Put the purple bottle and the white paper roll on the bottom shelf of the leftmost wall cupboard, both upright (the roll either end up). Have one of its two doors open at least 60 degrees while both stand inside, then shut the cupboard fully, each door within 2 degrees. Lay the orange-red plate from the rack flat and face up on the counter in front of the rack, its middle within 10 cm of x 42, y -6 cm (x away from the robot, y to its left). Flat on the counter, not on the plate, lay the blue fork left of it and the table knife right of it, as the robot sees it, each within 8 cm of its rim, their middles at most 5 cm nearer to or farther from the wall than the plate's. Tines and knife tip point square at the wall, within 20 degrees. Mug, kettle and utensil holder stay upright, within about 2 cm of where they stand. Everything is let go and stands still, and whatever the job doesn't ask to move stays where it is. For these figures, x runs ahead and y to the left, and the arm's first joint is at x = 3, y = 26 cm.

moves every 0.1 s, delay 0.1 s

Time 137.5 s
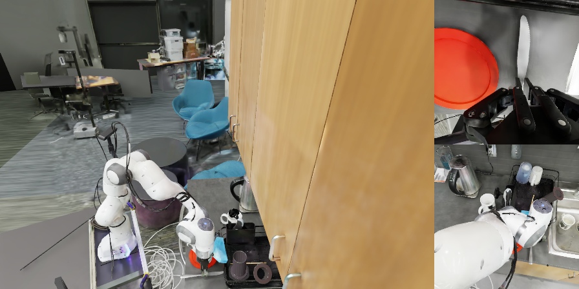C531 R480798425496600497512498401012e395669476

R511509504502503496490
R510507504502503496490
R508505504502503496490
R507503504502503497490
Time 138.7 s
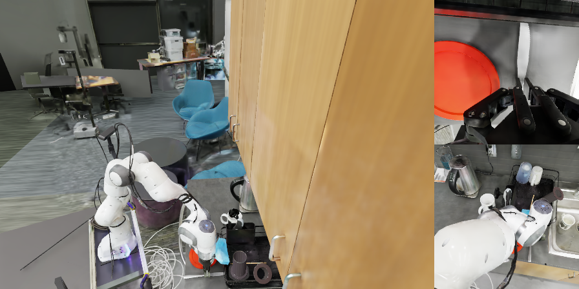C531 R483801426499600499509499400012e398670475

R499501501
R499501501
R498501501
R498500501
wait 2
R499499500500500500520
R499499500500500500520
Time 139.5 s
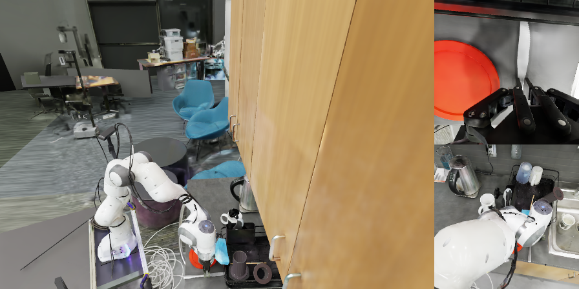C531 R483801426499600499510499400012e398670475

R499499500500500500520
R499499500500500500511
hold
hold
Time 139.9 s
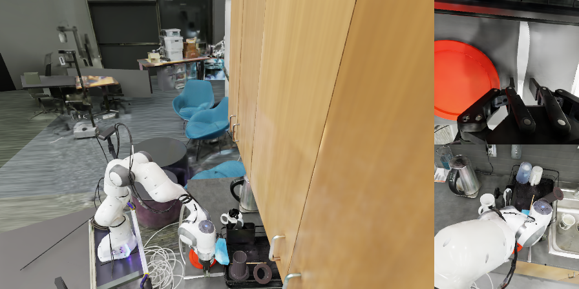C531 R483801426499600499510499400033e398670475

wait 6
R499484500
R499469501
R490449500500500500508
R480433500500500501508
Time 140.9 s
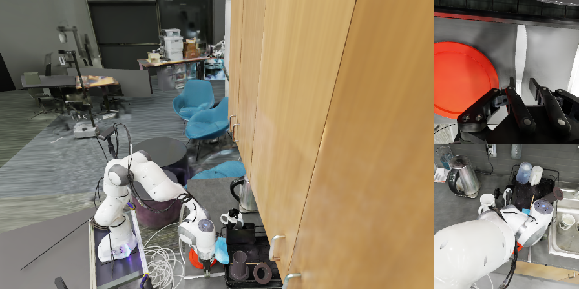C531 R484798426501600499510499400033e395669476

R470424499500500503516
R463420499499500503510
R460423500499500503516
R459428499499501503509
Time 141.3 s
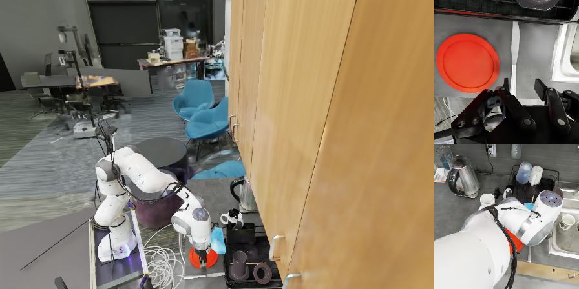C531 R479777425502600500511500401051e382663477

R465444499498502503510
R471459498498502503500
R480478498498502504500
R486492497498502504500
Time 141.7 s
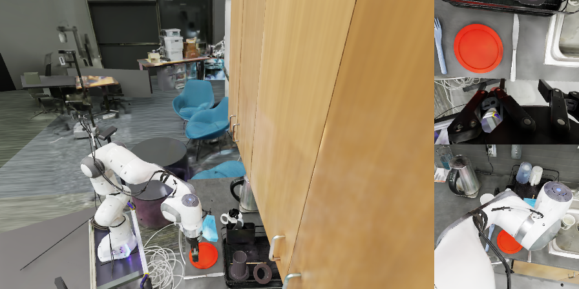C531 R472761425503600501512500401062e368660479

R491499496497503505500
R492502495497503505500
R493501494497503505500
R494500494497502504500
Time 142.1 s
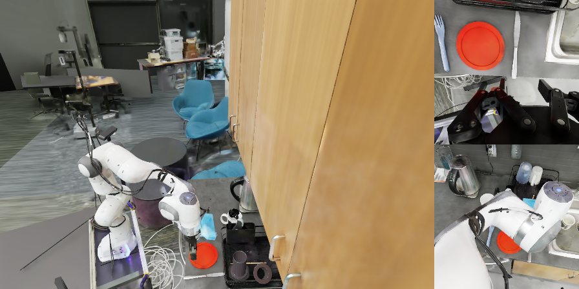C531 R470758426503600501512501401062e365659480

R496499495498502503500
R499499497498501502500
R501498498
R502498499
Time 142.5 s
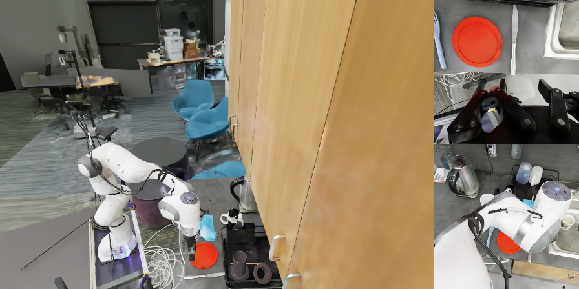C531 R468759425500600499510499401062e365659480

R503498499
R503498499
R502499499
hold
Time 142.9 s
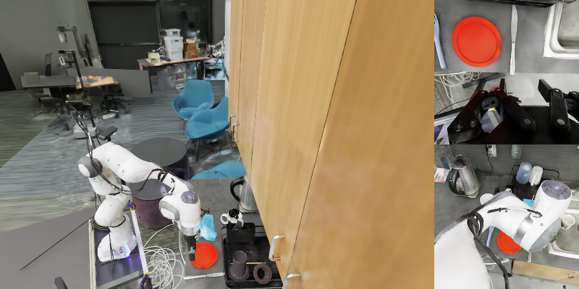C531 R468758425500600498510498401062e365659480

hold
R501502499
R501502499
hold
hold
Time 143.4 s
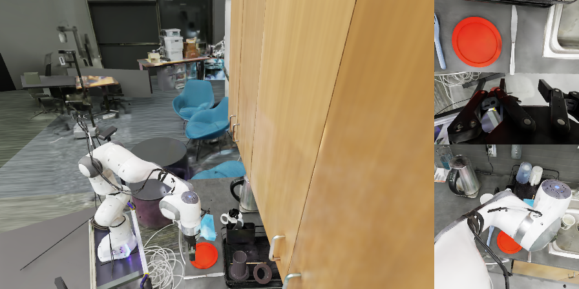C531 R468758425500600498510498401062e366659480

hold
hold
hold
hold
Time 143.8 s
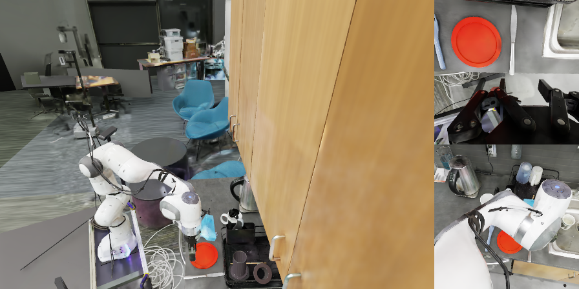C531 R468759425499600498510498401062e366660480

hold
hold
hold
hold
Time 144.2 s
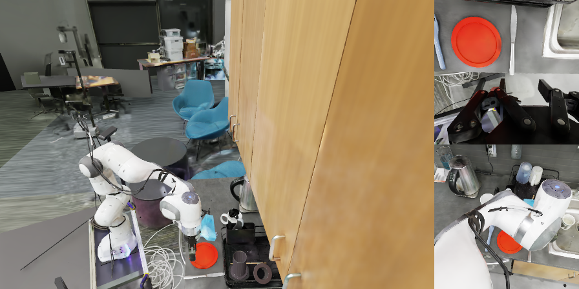C531 R468759425499600498510498401062e366660480

hold
hold
hold
hold
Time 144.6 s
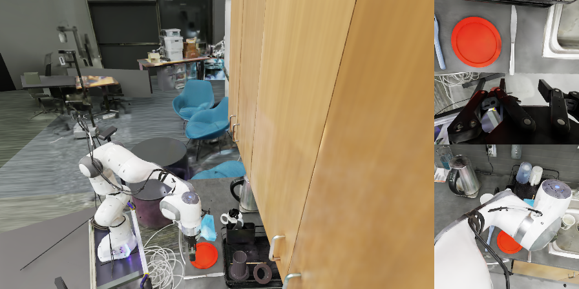C531 R468759425499600498510498401062e366660480

hold
hold
